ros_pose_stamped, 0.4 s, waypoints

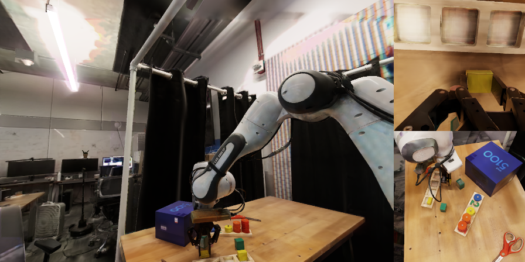R 541 202 15, 0 0 -100, 24 97 0, 32. Camera -74 489 392, 90 -41 14, -40 -91 -4
pose: {position: {x: 0.5411, y: 0.2018, z: 0.0151}, orientation: {x: -0.123, y: -0.992, z: -0.002, w: 0.000}}
gripper: {position: 0.0316}

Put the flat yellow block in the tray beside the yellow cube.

pose: {position: {x: 0.5035, y: 0.1775, z: 0.0568}, orientation: {x: -0.127, y: -0.992, z: 0.001, w: 0.001}}
gripper: {position: 0.0003}
